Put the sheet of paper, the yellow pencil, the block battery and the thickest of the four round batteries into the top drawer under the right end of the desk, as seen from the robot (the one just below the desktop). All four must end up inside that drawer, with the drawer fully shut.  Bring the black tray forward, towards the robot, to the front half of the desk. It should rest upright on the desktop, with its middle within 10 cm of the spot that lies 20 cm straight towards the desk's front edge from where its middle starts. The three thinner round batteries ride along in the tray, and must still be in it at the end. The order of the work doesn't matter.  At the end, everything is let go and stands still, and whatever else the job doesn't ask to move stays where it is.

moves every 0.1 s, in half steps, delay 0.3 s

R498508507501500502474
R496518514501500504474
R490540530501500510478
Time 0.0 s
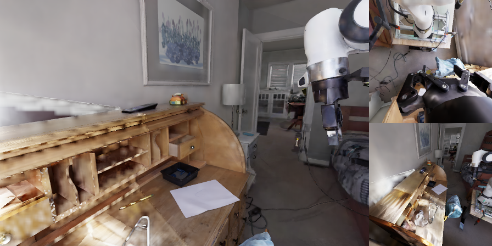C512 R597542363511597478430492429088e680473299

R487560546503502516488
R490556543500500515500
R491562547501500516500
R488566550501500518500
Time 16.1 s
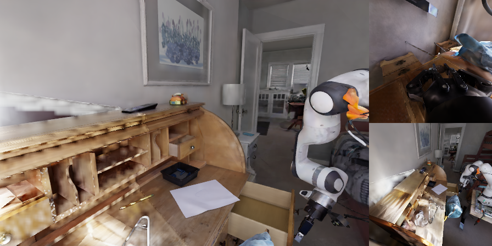C512 R614664410440576474457442431033e623506391

R493500504500500500527
R493500504500500500527
R493500504498502499519
R507478502496494487510
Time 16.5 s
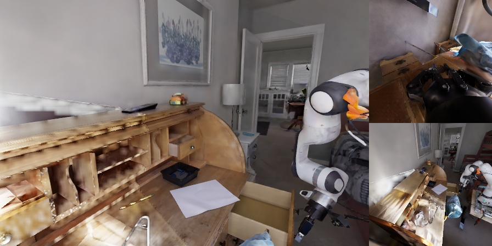C512 R614664411440576474457443430045e623506391

R523458501492486473500
R532430501492482461500
R528406504494480454500
R511382501503484449500
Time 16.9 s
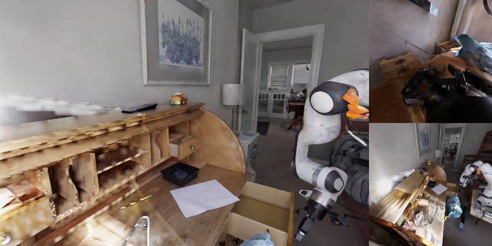C512 R616664411443577471458443429060e622504389

R498366494509488449500
R481362487516490451500
R468362483518490457500
R444384482520488469482
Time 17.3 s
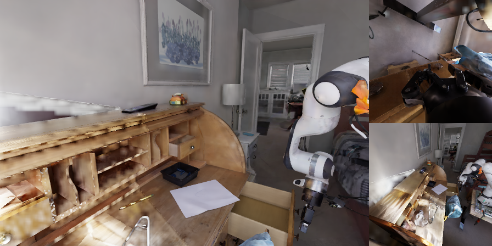C512 R621653414468588466455454423060e618495379

R427406481519486481482
R425430481515486489486
R423446486515486493500
R420454491515484495500
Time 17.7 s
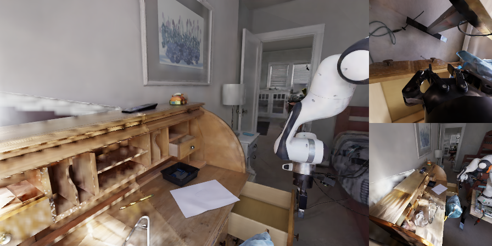C512 R614636415489596473456471415046e618481362

R415458495516482497500
R433468493512488498500
R429468495512488498500
R423466501512486498500
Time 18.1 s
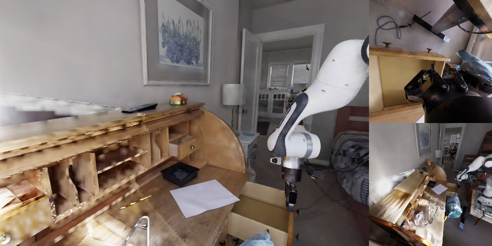C512 R603630415494598479466479408042e620476355

R409464503514482498500
R423468501510488499500
R418472500510486499500
R416474501510484499500
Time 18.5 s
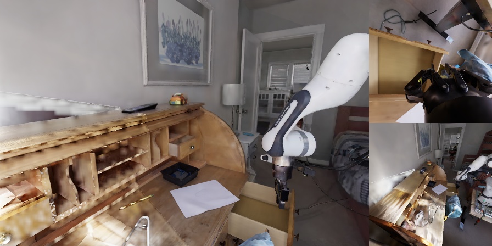C512 R591626416497599485477485404042e620475351

R407474503513480500500
R425480502510486499500
R423486503510486499500
R418492506510484497500
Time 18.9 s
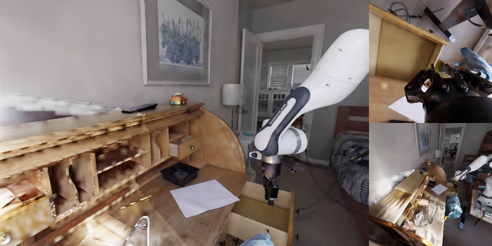C512 R581623417498599489487489401042e618475349

R407496510510480497500
R425500508507484496500
R423506509507482496500
R419510510505478496500
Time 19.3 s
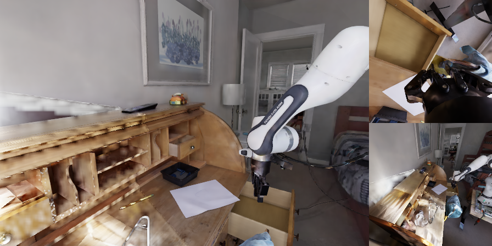C512 R569620418498600493498493400042e616476348

R407510510505474496500
R425508506503478497500
R425512508501476496500
R422512511501474496500
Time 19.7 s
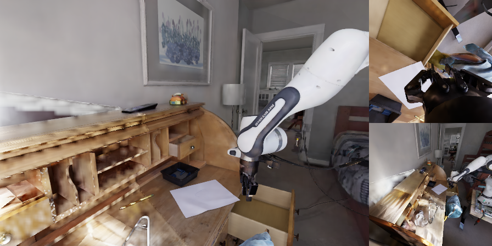C512 R556620420498600498510498401042e610480348

R414512512501472498500
R426512510501478498500
R431512508501480498500
R442512507499482496500
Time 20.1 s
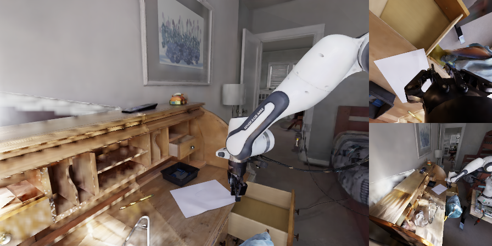C512 R546621421499600499521499402042e605484349

R445510506499482496500
R453508504499484498500
R459506502499488498500
R466504500499490498500
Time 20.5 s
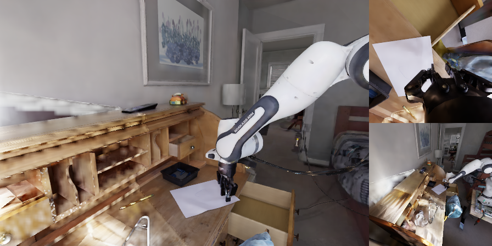C512 R537623423499600500532501405042e600488350

R470502499497492497500
R472502498497492497500
R474502497498492499500
R474502497499492498500
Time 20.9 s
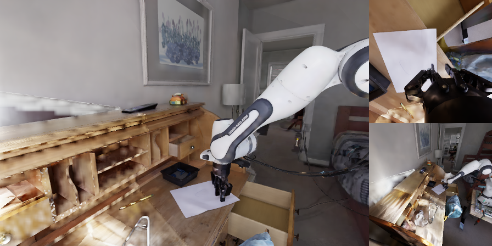C512 R533624424499600501536501407042e598491351

R479502494499494498500
R485502492
R489502491
R491500492
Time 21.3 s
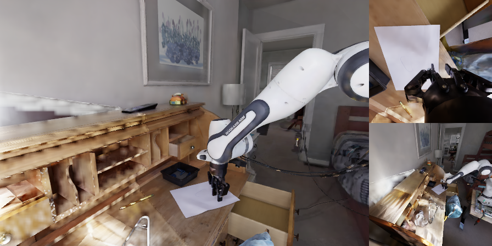C512 R530624425499600501539501408042e597492351

R493500492
R493498492
R494498494
R496500495
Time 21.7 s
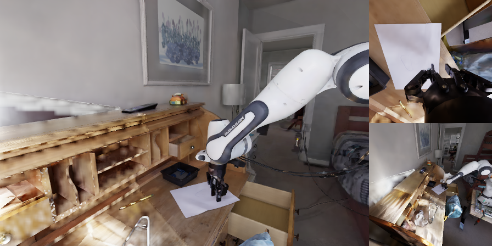C512 R530624424499600501540501408042e596493352

hold
hold
hold
hold
